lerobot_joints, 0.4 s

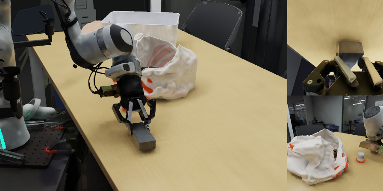R joints 22 4 -18 -150 -74 140 141, 435 -69 25, 21 -61 -76, 94 33 -1, 47. Camera 471 -1087 591, -2 92 -40, 100 2 0
{"j1.pos": 22.5, "j2.pos": 4.4, "j3.pos": -17.8, "j4.pos": -150.4, "j5.pos": -74.1, "j6.pos": 139.7, "j7.pos": 140.9, "grip.pos": 54}

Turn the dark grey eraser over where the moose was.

{"j1.pos": 22.4, "j2.pos": 4.1, "j3.pos": -18.1, "j4.pos": -150.8, "j5.pos": -74.1, "j6.pos": 140.1, "j7.pos": 140.7, "grip.pos": 8}
